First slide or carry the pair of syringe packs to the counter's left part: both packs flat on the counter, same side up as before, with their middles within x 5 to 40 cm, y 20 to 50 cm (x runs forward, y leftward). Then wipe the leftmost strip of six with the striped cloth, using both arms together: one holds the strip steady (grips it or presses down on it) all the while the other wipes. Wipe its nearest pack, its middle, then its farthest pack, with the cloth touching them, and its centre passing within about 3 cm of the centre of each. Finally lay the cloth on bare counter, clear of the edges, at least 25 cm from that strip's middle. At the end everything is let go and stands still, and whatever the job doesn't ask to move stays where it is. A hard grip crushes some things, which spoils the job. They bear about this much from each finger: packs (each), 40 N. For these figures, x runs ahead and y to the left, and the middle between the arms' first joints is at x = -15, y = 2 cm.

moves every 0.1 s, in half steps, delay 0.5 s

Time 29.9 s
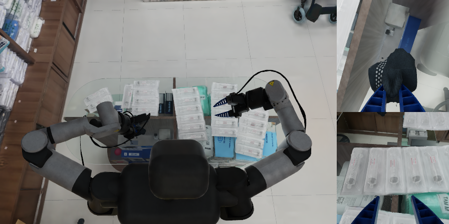C572 R556771340419558492490499599042e612708284 L455784321523597509536500407014e386696283

L486506495
L488506496
L494504498
hold
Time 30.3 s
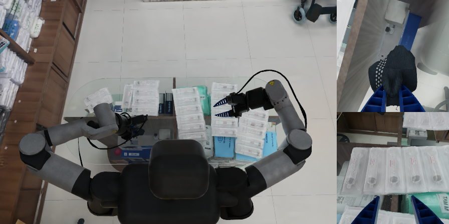C572 R557771340419559493490499599042e612706284 L452785320523597509536500407014e384696280

hold
hold
L499500502500500500537
L499500502500500500537
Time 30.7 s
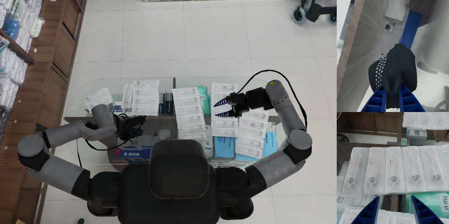C572 R557771340419559493490499600042e612706284 L451786320523597508536500407014e384695279

L500500500500500500528
L500500500500500500509
hold
hold
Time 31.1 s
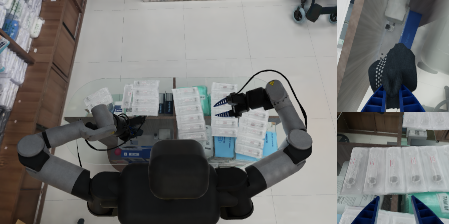C572 R557771340419559493490499599042e612706284 L450786320523597509536500407023e383695279

hold
hold
L497474500500500500505
L497446500500500500505
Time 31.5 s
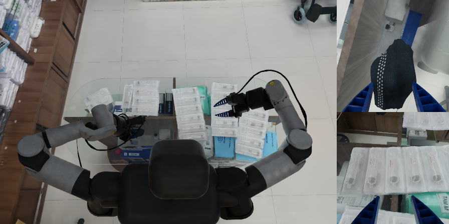C572 R557771340419559493490499599042e612706284 L450786320523597509536500407050e383695278

L501432506503500500509
L500432503503500500507
L499432502503502500509
L499432504503502500506
L501460506
L501486506
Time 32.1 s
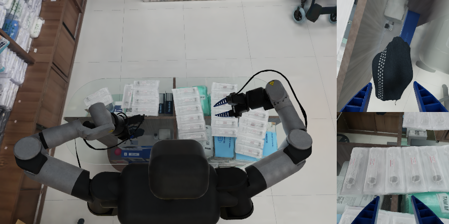C572 R557771340419559493490499599042e612706284 L450778319523597508537499407057e383691276

hold
hold
hold
hold
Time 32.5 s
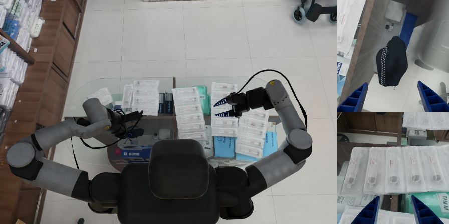C572 R557771340419559493490499599042e612706284 L449766319523597509536500407065e382687274

hold
hold
hold
hold
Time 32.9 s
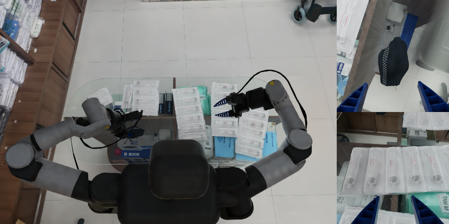C572 R557771340419559493490499599042e612706284 L449766319523597509536500407065e382686274

hold
hold
hold
hold
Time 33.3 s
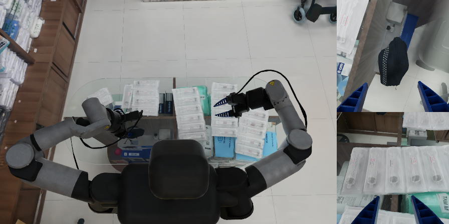C572 R557771340419559493490499599042e612706284 L449766319523597509536500407065e382686274

hold
hold
hold
hold
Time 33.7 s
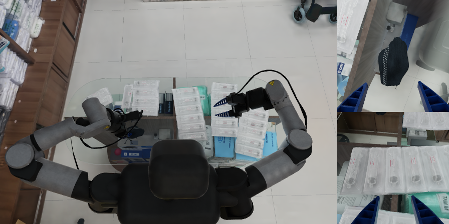C572 R557771340419559493490499599042e612706284 L449766319523597509536500407065e382686274

done
